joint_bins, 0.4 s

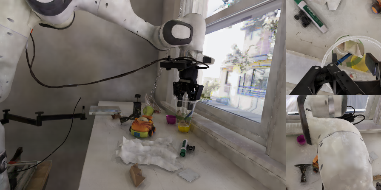R joints 6 20 -8 -87 3 107 -16, 667 -6 132, 0 0 -100, -26 97 0, 53. Camera 304 -579 255, 30 94 -14, 95 -29 8

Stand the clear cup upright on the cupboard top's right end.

125 121 125 119 128 130 122 158
